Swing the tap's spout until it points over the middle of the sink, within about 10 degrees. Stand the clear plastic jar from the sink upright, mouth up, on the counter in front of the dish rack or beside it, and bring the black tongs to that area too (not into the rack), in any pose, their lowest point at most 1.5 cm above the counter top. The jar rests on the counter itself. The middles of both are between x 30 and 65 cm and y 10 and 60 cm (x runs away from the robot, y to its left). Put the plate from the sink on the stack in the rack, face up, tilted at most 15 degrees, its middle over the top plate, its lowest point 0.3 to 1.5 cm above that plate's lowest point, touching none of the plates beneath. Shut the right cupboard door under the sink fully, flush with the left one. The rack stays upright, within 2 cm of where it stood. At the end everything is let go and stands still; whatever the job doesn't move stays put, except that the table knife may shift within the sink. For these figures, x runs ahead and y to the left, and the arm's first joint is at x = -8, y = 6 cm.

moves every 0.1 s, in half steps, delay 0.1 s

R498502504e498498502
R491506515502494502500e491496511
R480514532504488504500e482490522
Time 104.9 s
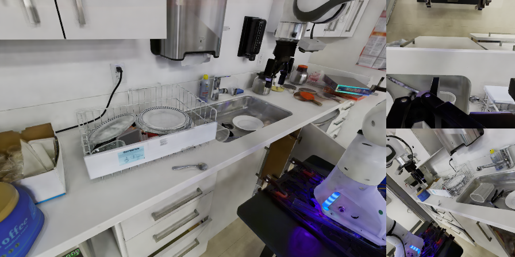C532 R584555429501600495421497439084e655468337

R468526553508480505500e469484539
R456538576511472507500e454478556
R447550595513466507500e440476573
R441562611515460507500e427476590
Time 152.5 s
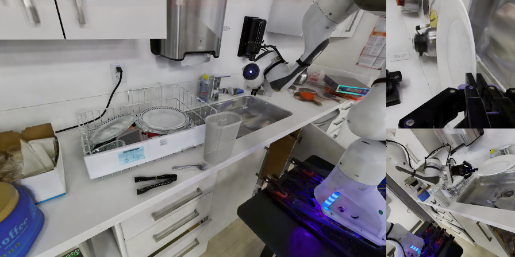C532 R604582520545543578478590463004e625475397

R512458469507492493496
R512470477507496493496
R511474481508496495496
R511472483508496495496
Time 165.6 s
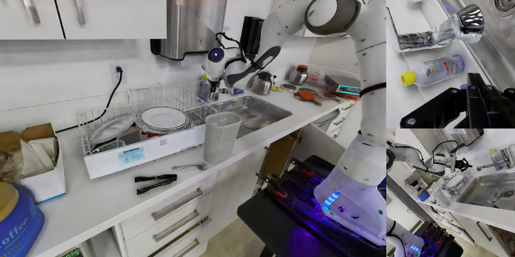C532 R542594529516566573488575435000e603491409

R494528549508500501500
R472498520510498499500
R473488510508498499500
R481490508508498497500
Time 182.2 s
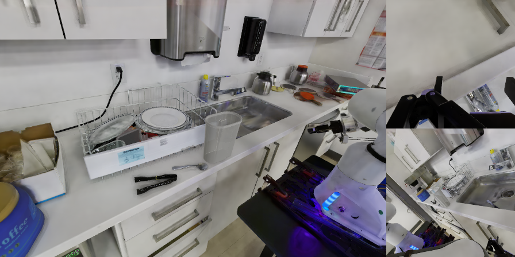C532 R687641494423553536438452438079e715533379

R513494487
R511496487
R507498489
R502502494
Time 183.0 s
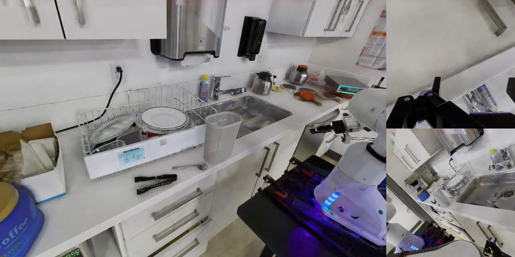C532 R689640492424554536437453438081e715531377

R500502504
R500502504
R500502504
R500502504
R500502504
R502502504
R502502504
R504500504
R504500504
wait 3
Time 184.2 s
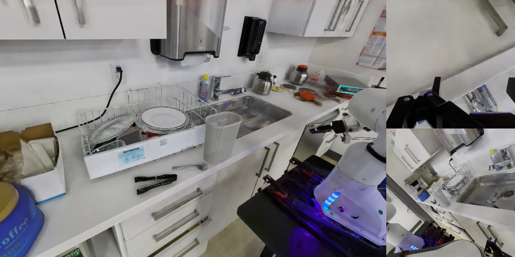C532 R689640492424554536437453438081e715531378

hold
hold
hold
hold
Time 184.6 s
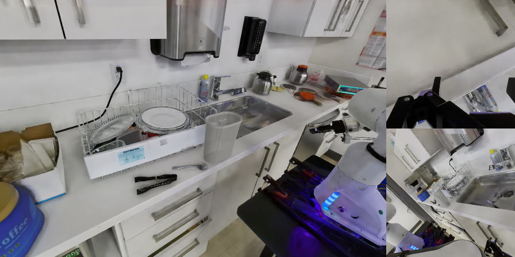C532 R689640492424554536437453438081e715531378

hold
hold
hold
hold
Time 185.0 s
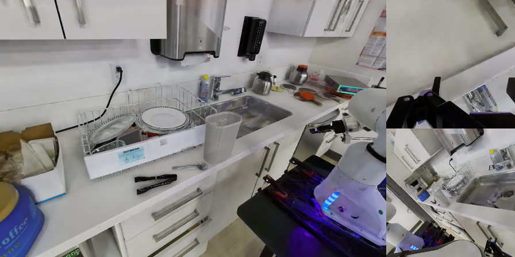C532 R689640492424554536437453438081e715531378

hold
hold
hold
hold
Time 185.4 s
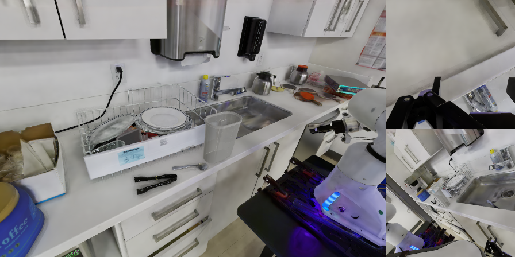C532 R689640492424554536437453438081e715531378

done
